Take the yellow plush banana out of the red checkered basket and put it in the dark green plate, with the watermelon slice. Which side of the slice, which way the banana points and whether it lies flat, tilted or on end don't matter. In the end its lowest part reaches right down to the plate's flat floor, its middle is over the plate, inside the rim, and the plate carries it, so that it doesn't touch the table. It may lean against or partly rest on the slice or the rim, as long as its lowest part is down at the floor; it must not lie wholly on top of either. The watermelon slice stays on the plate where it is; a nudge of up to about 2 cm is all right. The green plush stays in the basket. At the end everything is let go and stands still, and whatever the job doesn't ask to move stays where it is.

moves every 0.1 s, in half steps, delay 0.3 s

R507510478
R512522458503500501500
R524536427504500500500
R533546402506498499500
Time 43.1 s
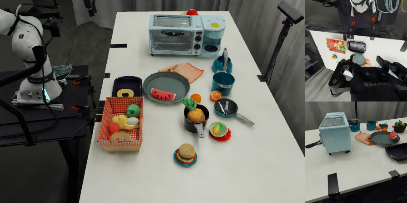C543 R431639539518595474494528596088e309585507

R541558376508498498500
R544566361510498497500
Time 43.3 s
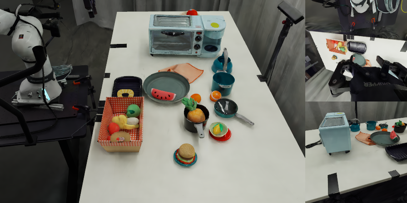C543 R432641537517595474494527596088e310585507

R546570351512498496500
R544574348512496496500
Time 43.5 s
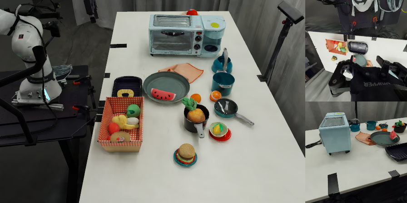C543 R435646528516596477495524597088e310585506

R544574348513496495500
R546576351513496498500
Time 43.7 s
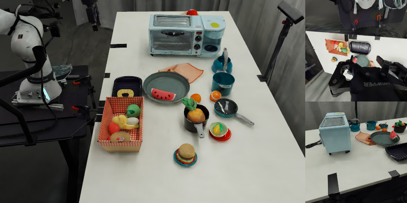C543 R439651517516597480495521598088e310585506

R547580353513496500500
R549584354513496500500
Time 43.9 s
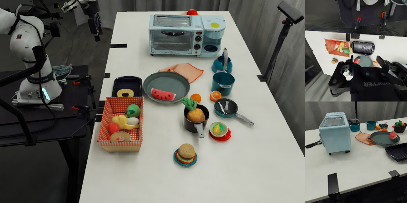C543 R441655508517597483495518598088e310584507

R551588353512498501500
R553592352511498504500
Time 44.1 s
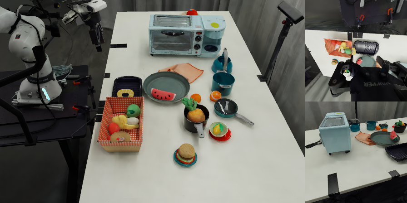C543 R444661498518598487495514599088e312583507

R553594352509498504494
R556594349509498504494
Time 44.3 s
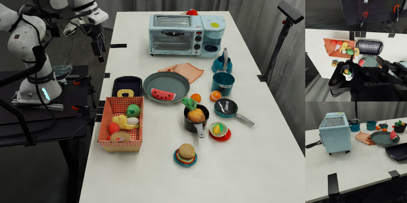C543 R447667487518598492495509599088e317580506

R555592356506498504493
R555592369506498504500
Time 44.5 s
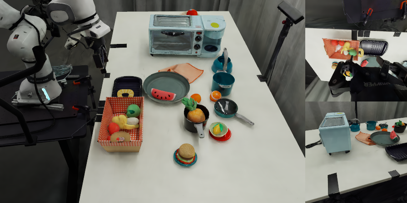C543 R449674478519598496495505600087e325576504

R553586392502496504495
R550580408
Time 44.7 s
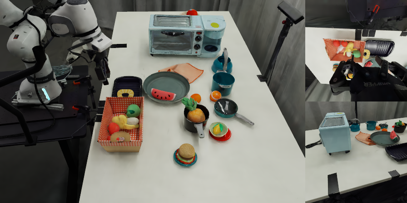C543 R452681468519598499495502600082e335572502

R543568426497496504495
R536558439
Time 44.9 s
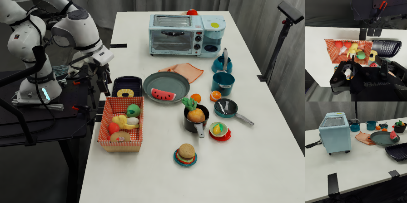C543 R454690457518598502496498600080e348569498

R528536457
R522516469
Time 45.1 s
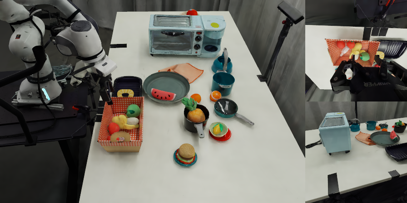C543 R457695452518598503495498600077e357568497

R517502480
R515494486
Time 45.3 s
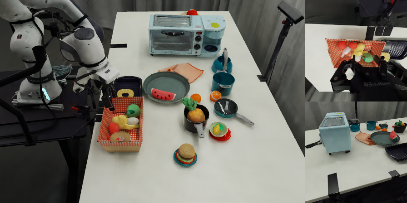C543 R458699449517599503495498600075e364568497

R514492488
R512492489
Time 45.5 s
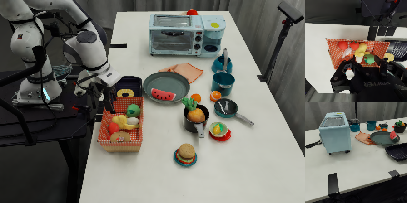C543 R459701448515599502495499600075e367568497

R509494491
R506498495
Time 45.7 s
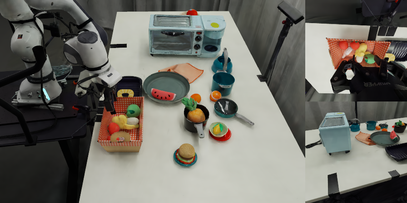C543 R459701448516599502495499600075e367568497

R504500498
hold
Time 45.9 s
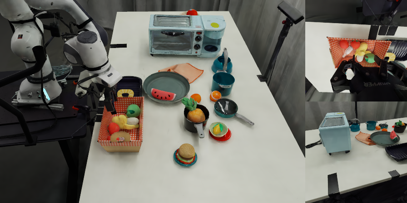C543 R460700447517599502494499600075e367568497

hold
hold
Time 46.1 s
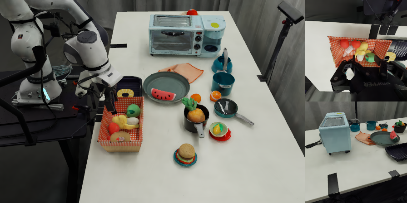C543 R460699447517599502494499600075e368568497

hold
hold
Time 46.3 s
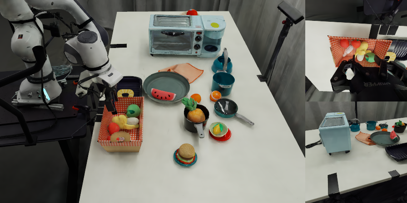C543 R460700447517599501494500600075e368568497

hold
R505526502499504498500
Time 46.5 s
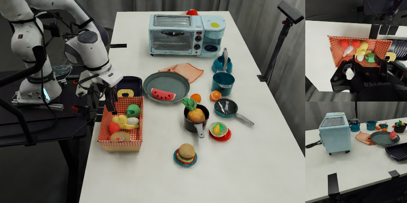C543 R460700447517599501494500600075e368568497

R511550504499506498500
R513580504498506501500
R511600504497506504500
R508606498494504505500
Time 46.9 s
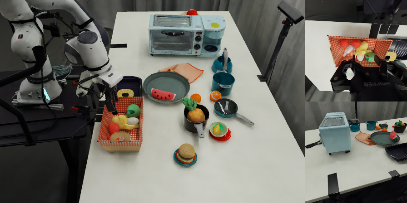C543 R462701447519598502496499600075e371569498

R510604493494502505500
R513592491494498505500
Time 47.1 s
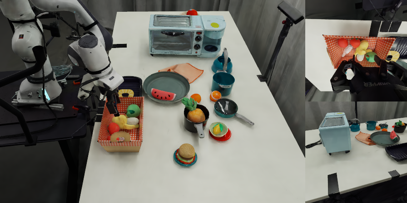C543 R463707448520598503498498600075e378570500

R515582490496498504500
R512568489
